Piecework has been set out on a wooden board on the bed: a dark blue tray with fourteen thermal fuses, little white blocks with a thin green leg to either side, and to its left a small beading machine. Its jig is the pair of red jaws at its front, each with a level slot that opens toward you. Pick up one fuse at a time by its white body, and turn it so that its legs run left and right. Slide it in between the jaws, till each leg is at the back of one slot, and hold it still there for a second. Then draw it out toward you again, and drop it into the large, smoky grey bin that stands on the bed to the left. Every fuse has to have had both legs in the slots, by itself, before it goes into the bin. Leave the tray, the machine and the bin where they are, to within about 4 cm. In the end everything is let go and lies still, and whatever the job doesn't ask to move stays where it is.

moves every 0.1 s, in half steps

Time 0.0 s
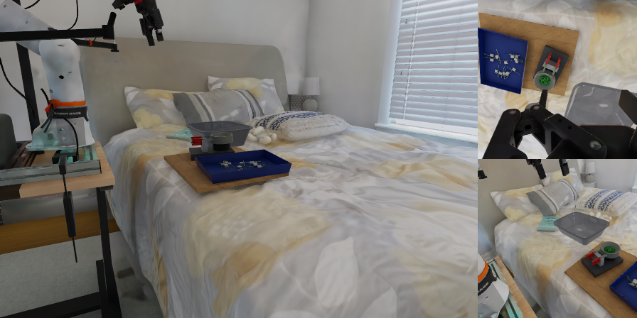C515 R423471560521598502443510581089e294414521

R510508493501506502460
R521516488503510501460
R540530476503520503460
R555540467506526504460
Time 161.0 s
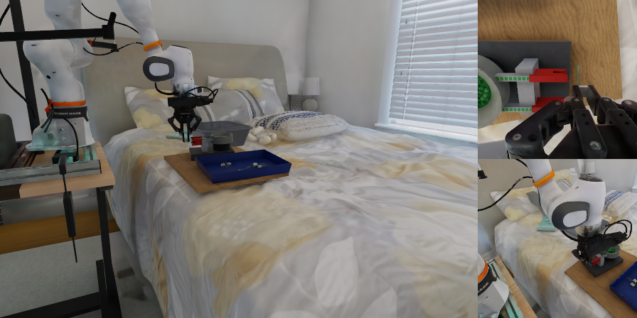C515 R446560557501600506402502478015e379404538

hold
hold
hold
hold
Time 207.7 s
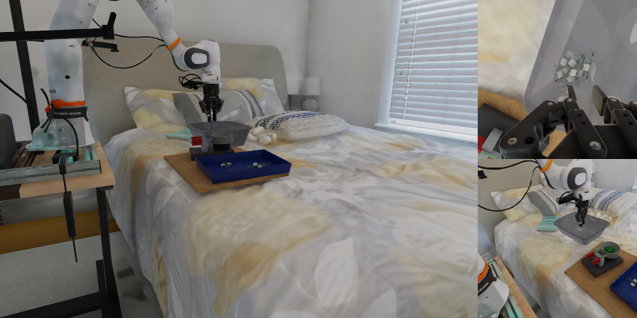C515 R467550619500600501570499572029e385413569

R533492457497478499500
R534482430497476499500
R538480409499474498500
R537480396499470498500
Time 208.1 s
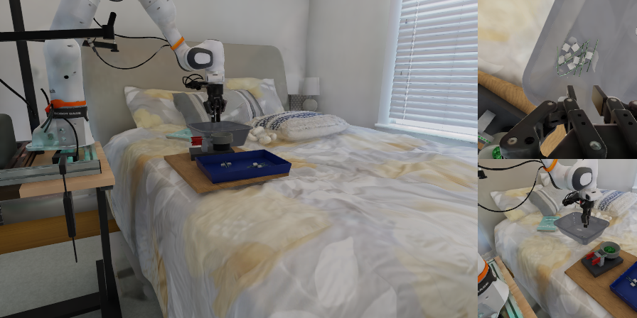C515 R473549612500600501562499578029e387414567

R533478391499470498500
R526482392499470498500
R520486393499468498500
R517488396499468498500
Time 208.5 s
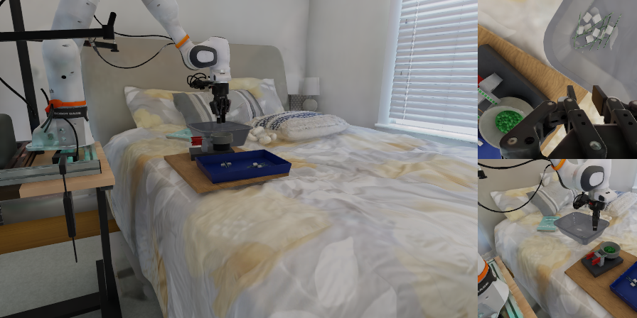C515 R479548597501600501551498586029e389413562

R515490397498468496500
R518490398500470496500
R519490400500470496500
R521490399502470495500
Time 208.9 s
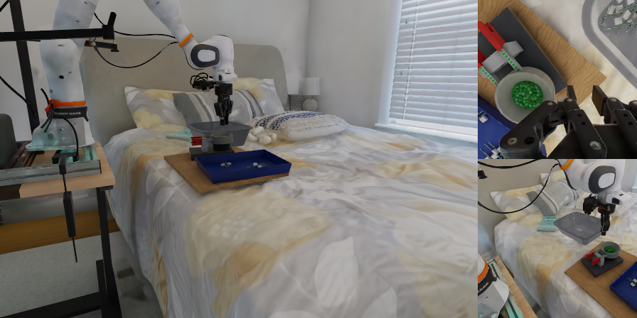C515 R484548583501600501539499592029e391413557

R522490398501468493500
R522492402501468493500
R523492404501470493500
R526492405502470495500
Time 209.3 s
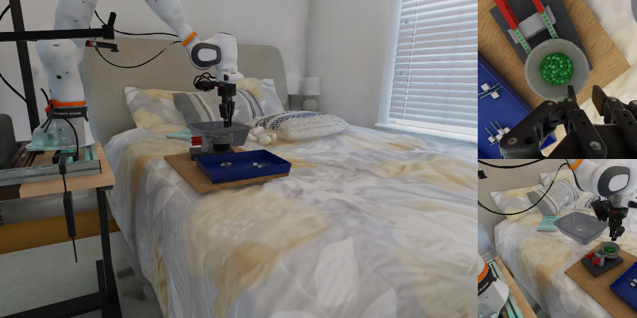C515 R488548569502600501526498597029e392413552

R527494409502470495500
R531494407501468493500
R535498408501468493500
R537500411501470493500
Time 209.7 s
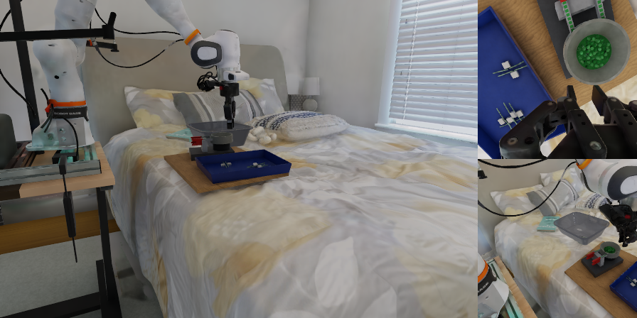C515 R491547555503600502512498599029e393414547

R539508410502470495500
R541516410502470495500
R541522410502470495500
R541528410500468496500
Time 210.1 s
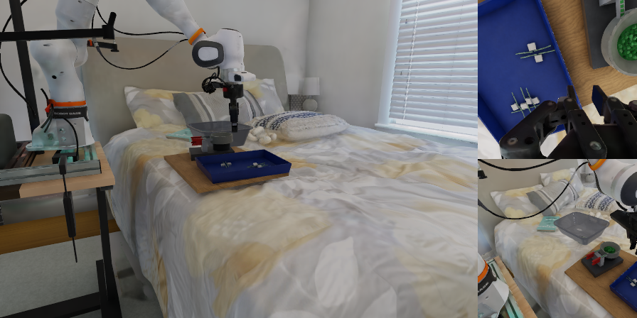C515 R496548541504600503499497600029e396416541

R541532410499468494500
R540534414499470494500
R540538414501470493500
R542538411501470493500
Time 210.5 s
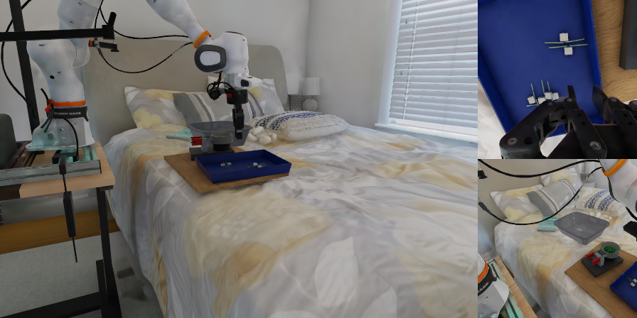C515 R500553528504600504485497599029e400420536

R543538411501470493500
R546542412499470492500
R547542420499470492500
R544540432499474494500
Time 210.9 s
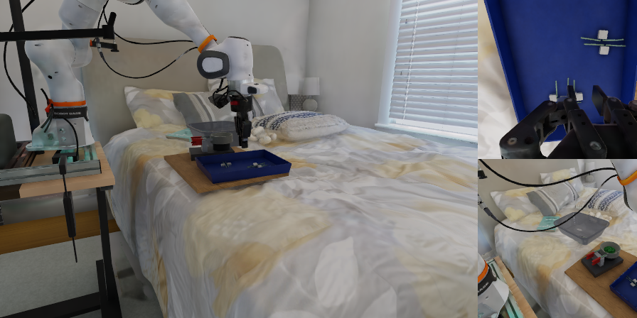C515 R504558516505600505473497596029e404425530

R542536442499476494500
R533524461499484494500
R531524475498486496500
R529522487498490496500
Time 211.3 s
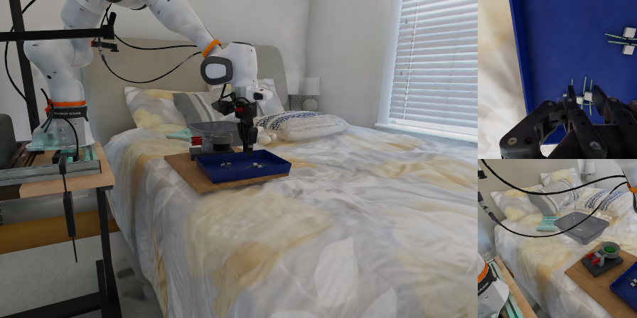C515 R508562511506600505467497594029e408430527

R529522491498490496500
R525522491498490496500
R523522488497490497500
R519520485497492497500
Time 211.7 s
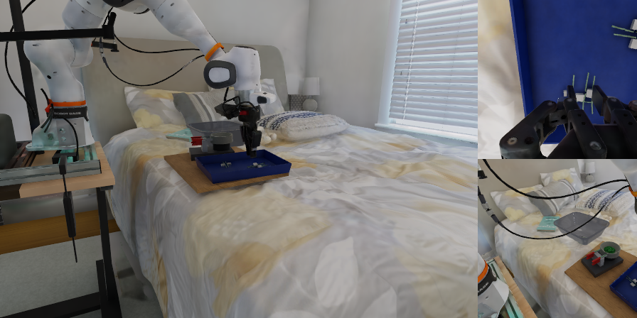C515 R510565512507600506465497593029e410433526

R515514485497494497500
R511510486497494497500
R509504485497494497500
R507502486497494497500
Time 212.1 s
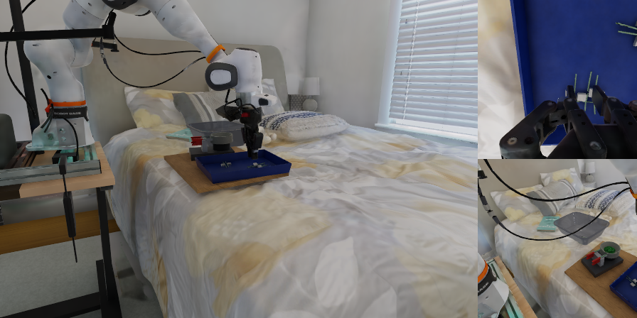C515 R511566512507600506464497593029e411435526

R509506485497494497500
R510510487497494499500
R510512487
R510512487
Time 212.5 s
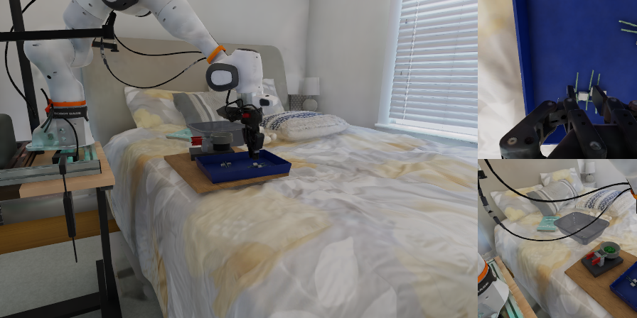C515 R512566512507600506464497593029e411436526

R508510488
R506506489
R503504488
R501502488
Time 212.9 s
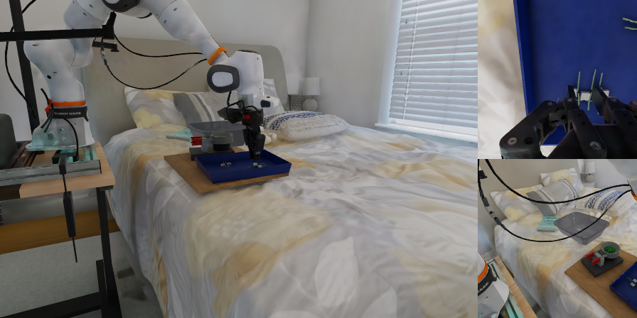C515 R513567512507600506463497593029e412437526

R500502489
R500502489
R499500492
R500500496
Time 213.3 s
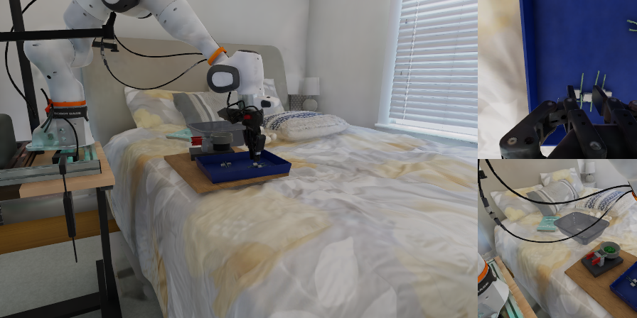C515 R513567510507600505462498593029e412437526

hold
hold
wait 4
R502510499
R504518500
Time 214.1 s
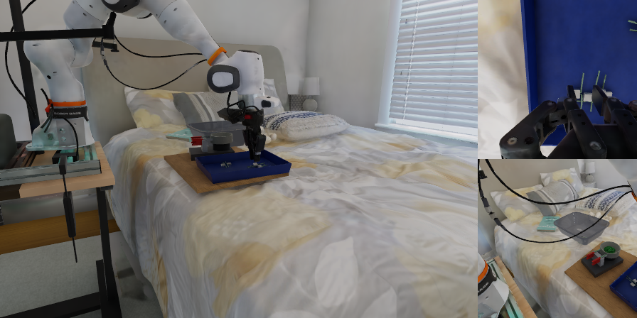C515 R513568510507600505462498592029e412437525

R507528501
R507536501
R507536501
R509534500
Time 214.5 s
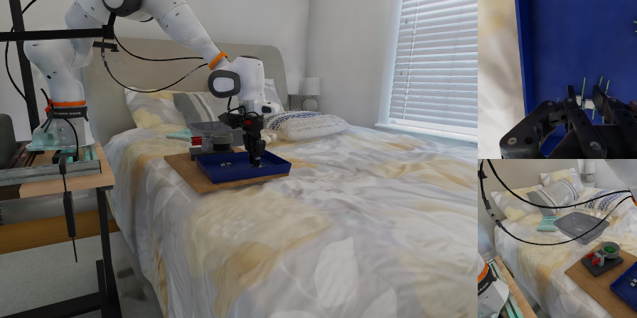C515 R513572511506600505462497592029e413440525

R511526500
R511518500
R513510501
R516504502
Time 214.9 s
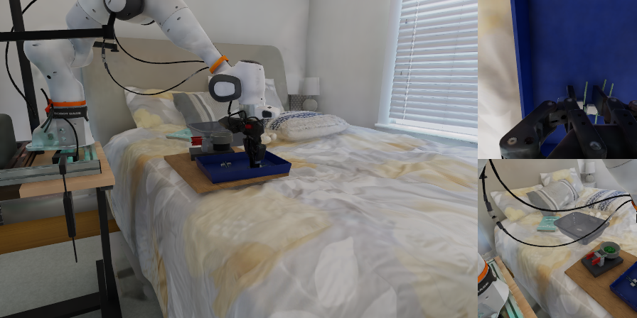C515 R513575511505600506462497592029e414442525

R519502503
R521502504
R522502505
R521502508
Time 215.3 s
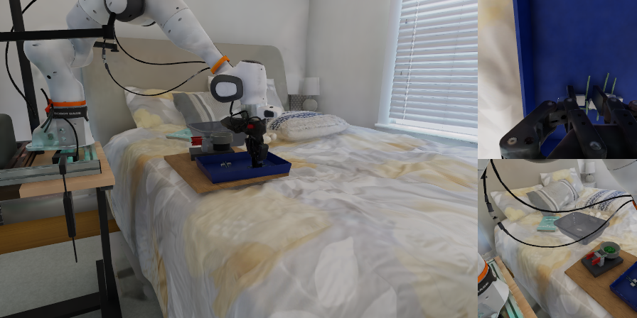C515 R516575511506600506461497592029e415443525

R516502506
R511502504
R506502504
R503502503
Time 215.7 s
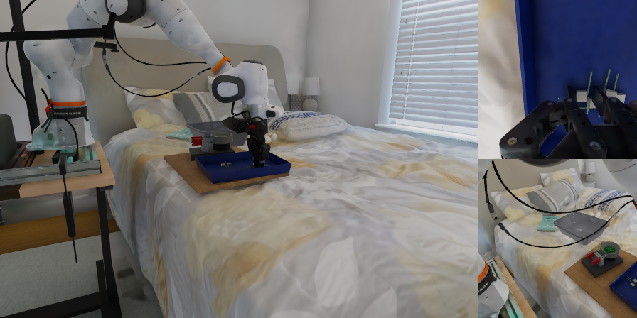C515 R517575511507600506461497592029e415444525

R502502504
R502502504
R502502504
hold
hold
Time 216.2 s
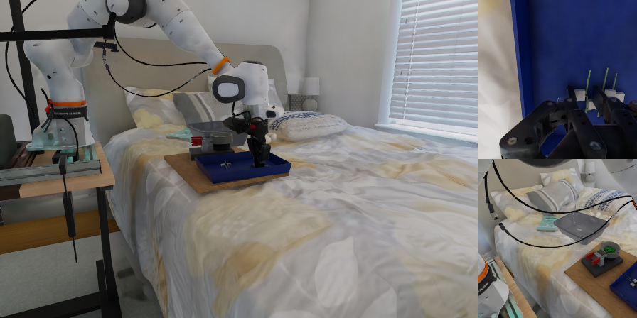C515 R517575513507600506462497592029e416445525

hold
R498498495
R498498495
R498498496
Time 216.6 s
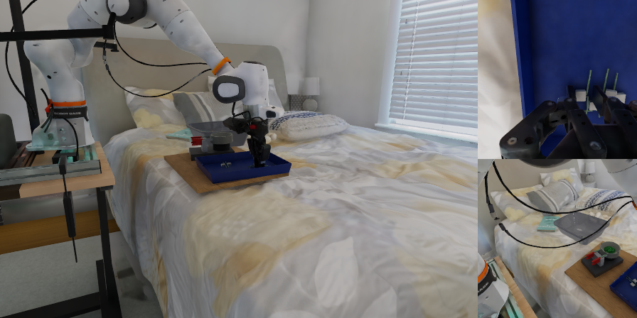C515 R517576512507600505462498592029e416445526

hold
hold
hold
hold
R498498501500500500471
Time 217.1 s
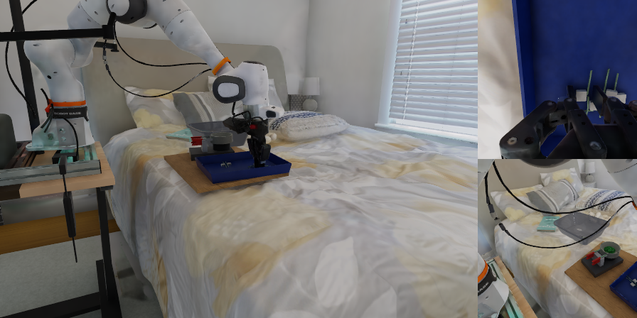C515 R517576512507600505462498592027e416445526

R498498501500500500471
R498498501500500500475
R498498501500500500485
R498498501500500500485
R498498501500500500485
R489486500
R481474502
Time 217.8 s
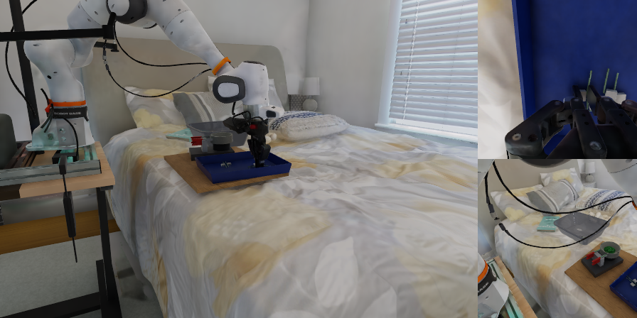C515 R517575512507600505462498592016e416444526

R479454503
R480438504
R472422506501512502490
R463412510503526503490
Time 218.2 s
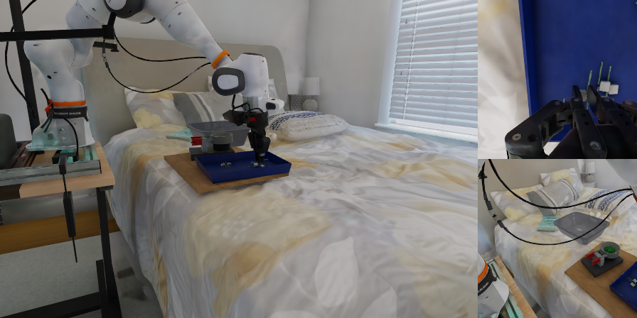C515 R517568512508600504465499594016e413440527

R436428520504538505490
R415446529506546504490
R396470538507552506490
R389484541506554504490
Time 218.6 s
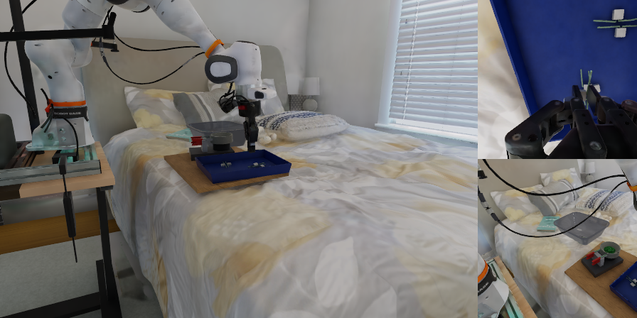C515 R508560514505600504486497599016e408430530

R389490541507554501490
R389490541506554499490
R390488538506556499490
R390486538504556500490
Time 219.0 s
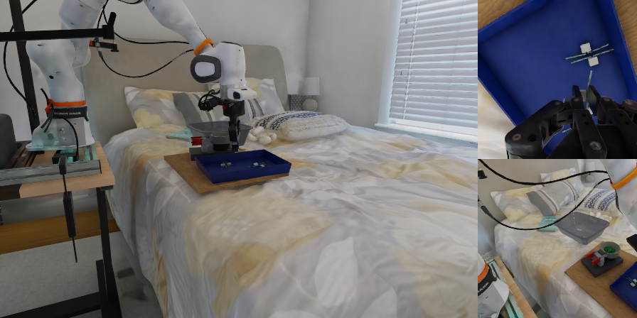C515 R494561519503600504514495599016e402422534

R393484539504556500490
R393484541504556500490
R395484540504554500490
R394484538504554498490
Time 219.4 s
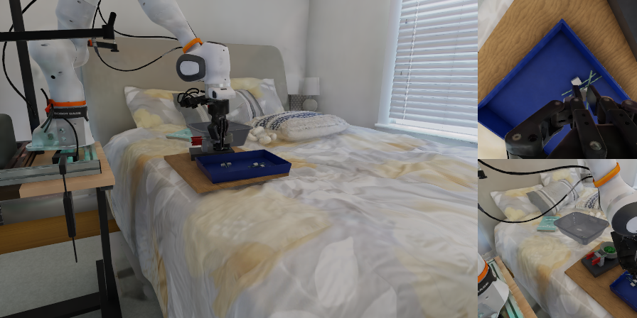C515 R481560524501600504541495591016e396415538

R396484538504554498490
R396486538504556498490
R396484538504556498490
R399484539504556498490
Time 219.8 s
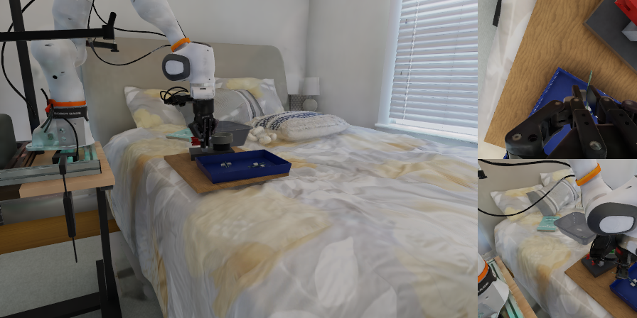C515 R467560529500600504565496576016e389410541

R399484539504554498490
R401484538504554498490
R402484540504554498490
R402484541504556498490
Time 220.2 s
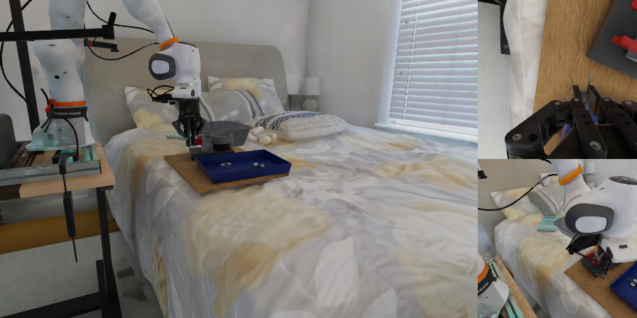C515 R453560534499600505583498556016e382405543

R415486555504556498490
R427488568504554498490
R451492581503546497490
R469494582503536497490
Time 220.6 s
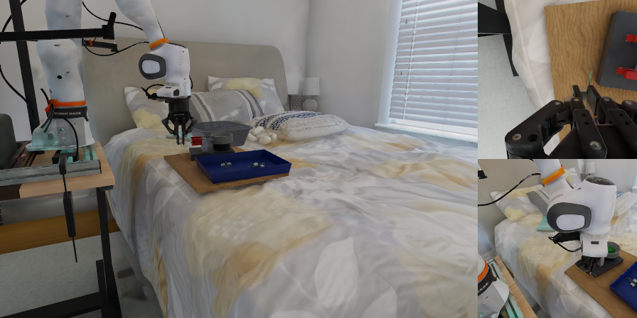C515 R443560543498600505594500533016e376403545

R481498574502528495490
R488498562502522495490
R494498544502514495490
R505498531502508495490
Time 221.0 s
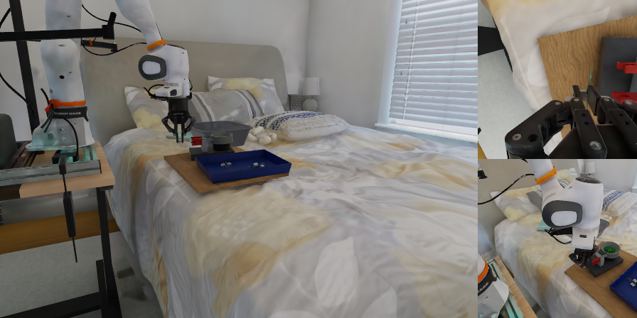C515 R441560552499600505597500524016e375402548

R514498522502506495490
R520498520502504495490
R524500520
R527502521
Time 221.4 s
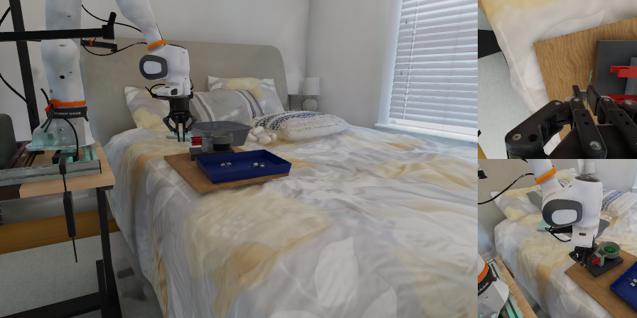C515 R442560553500600505598499522016e375402549

R525504522
R521506517
R515508515
R510508513
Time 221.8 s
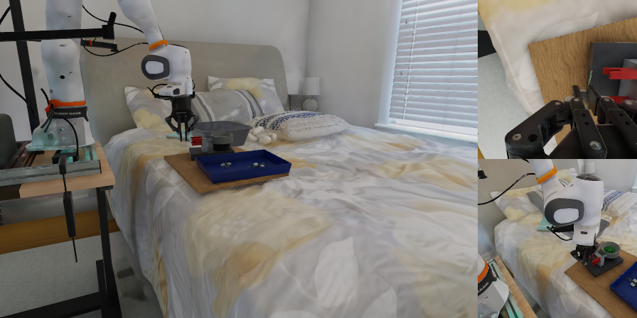C515 R444560554500600505598499522016e376403549

R508506512
R510508513
R515508513
R514508511
